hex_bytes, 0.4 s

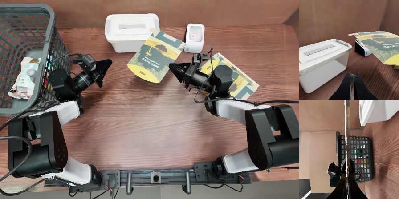R 86 591 339, -87 4 49, 2 100 -5, 1. L -157 592 357, 72 2 69, 69 -4 -72, 0. Camera 792, 0 94 33, 100 0 0

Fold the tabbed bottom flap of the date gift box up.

7F17DF82B82C60E805FFF80E76794C61A8037FBFFF
